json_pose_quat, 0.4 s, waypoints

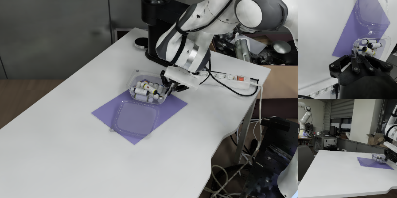R 575 -208 78, 35 7 -94, 91 24 35, 10. Camera 112 762 962, 38 -66 -65, -87 -50 0
{"arm": {"position": [0.575, -0.208, 0.078], "rotation": [0.118, 0.603, 0.777, 0.135], "gripper": 0.010}}

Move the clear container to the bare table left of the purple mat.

{"arm": {"position": [0.568, -0.202, 0.093], "rotation": [0.107, 0.605, 0.776, 0.140], "gripper": 0.000}}
